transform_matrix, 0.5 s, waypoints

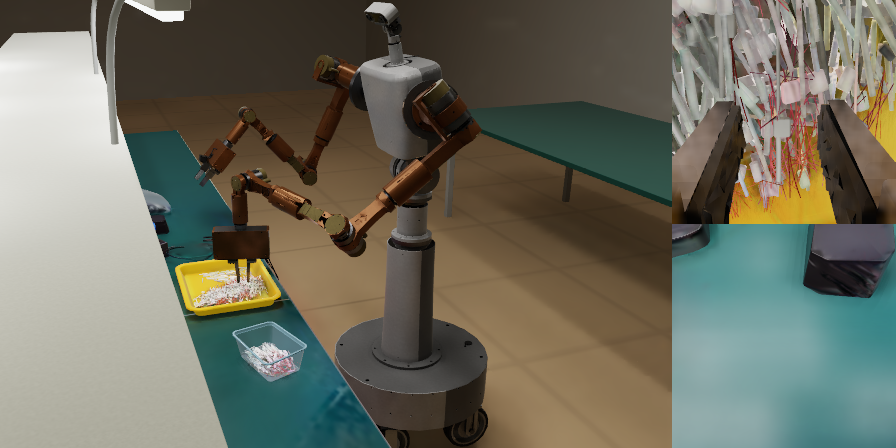R 642 -417 194, 66 3 -75, 3 -100 -2, 84. L 625 165 60, 0 0 -100, -96 28 0, 19. Base. Camera 987 1945 879, -32 -88 -34, -94 34 0
right matrix: 0.746 0.027 0.665 0.642 0.010 -1.000 0.030 -0.417 0.665 -0.016 -0.746 0.194; gripper: 0.084
left matrix: -0.284 -0.959 -0.001 0.625 -0.959 0.284 0.000 0.165 0.000 0.001 -1.000 0.060; gripper: 0.019
base: 0.000 0.000 0.000

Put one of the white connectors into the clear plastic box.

right matrix: 0.746 0.028 0.665 0.642 0.009 -0.999 0.031 -0.417 0.666 -0.017 -0.746 0.194
left matrix: -0.284 -0.959 -0.001 0.629 -0.959 0.284 0.000 0.176 0.000 0.001 -1.000 0.037
